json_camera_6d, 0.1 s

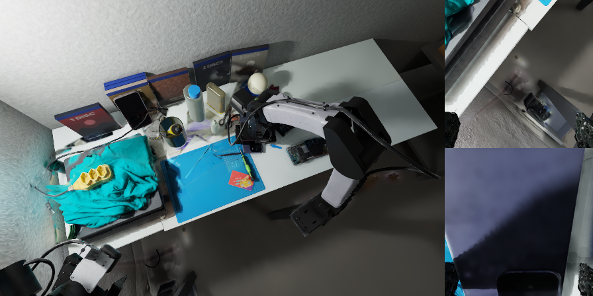R 114 -25 807, 2 36 93, 100 -2 -2, 89. L -268 286 512, 17 3 99, 86 49 -16, 85. Camera 768, 1 -33 -94
{"right": {"position": [0.114, -0.025, 0.807], "rotation": [-0.013, -0.933, 0.358, 1.000, -0.020, -0.018], "gripper": 0.089}, "left": {"position": [-0.268, 0.286, 0.512], "rotation": [0.484, -0.873, -0.052, 0.859, 0.486, -0.164], "gripper": 0.085}}

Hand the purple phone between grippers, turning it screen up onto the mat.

{"right": {"position": [0.108, -0.028, 0.812], "rotation": [-0.032, -0.942, 0.334, 0.999, -0.030, 0.012], "gripper": 0.086}, "left": {"position": [-0.268, 0.285, 0.512], "rotation": [0.483, -0.874, -0.051, 0.859, 0.485, -0.164], "gripper": 0.085}}
